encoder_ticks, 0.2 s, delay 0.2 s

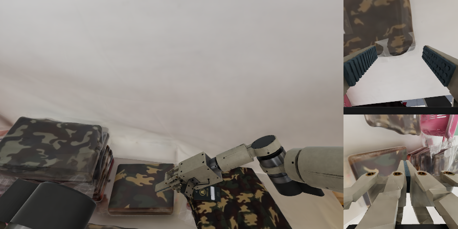R joints -110 -103 -77 69 65 45 152, 670 33 160, 5 76 -64, 5 64 77, 0. L joints -54 101 2 -92 90 -86 92, 430 114 142, 14 -4 -99, -27 -96 0, 68. Base. Camera 408 1 627, 80 0 -60, 0 -100 0
801,871,1168,2838,2786,2562,3781,0,1431,3199,2066,1002,3073,1069,3098,68,0,0,2048

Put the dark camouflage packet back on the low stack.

801,871,1168,2838,2786,2562,3781,0,1431,3199,2066,1002,3073,1069,3098,69,-2,-2,2075
